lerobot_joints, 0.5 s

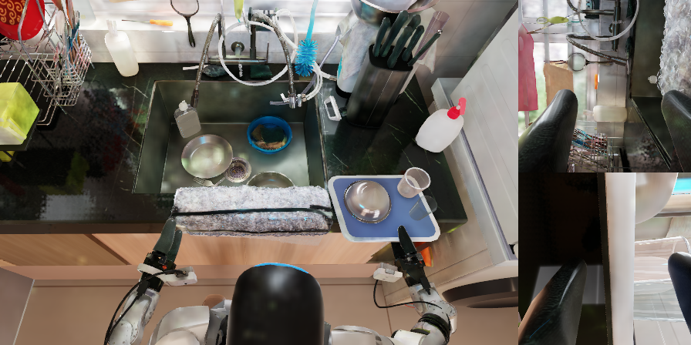R joints -7 -52 -8 53 -74 -54 -45, 297 -317 9, 95 32 -1, 1 1 100, 48. L joints 52 32 24 -36 47 -22 12, 209 233 106, 98 -19 0, -1 -1 -100, 51. Camera -23 20 836, 49 5 -87, 12 -99 2
{"right_j1.pos": -6.6, "right_j2.pos": -51.7, "right_j3.pos": -8.4, "right_j4.pos": 52.6, "right_j5.pos": -73.6, "right_j6.pos": -54.3, "right_j7.pos": -45.0, "right_grip.pos": 61, "left_j1.pos": 51.6, "left_j2.pos": 32.0, "left_j3.pos": 23.6, "left_j4.pos": -36.1, "left_j5.pos": 47.5, "left_j6.pos": -22.1, "left_j7.pos": 11.9, "left_grip.pos": 66}

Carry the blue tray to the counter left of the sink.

{"right_j1.pos": -8.4, "right_j2.pos": -50.9, "right_j3.pos": -7.5, "right_j4.pos": 53.4, "right_j5.pos": -74.1, "right_j6.pos": -54.1, "right_j7.pos": -44.5, "right_grip.pos": 60, "left_j1.pos": 51.6, "left_j2.pos": 32.0, "left_j3.pos": 23.6, "left_j4.pos": -36.1, "left_j5.pos": 47.5, "left_j6.pos": -22.1, "left_j7.pos": 11.9, "left_grip.pos": 65}
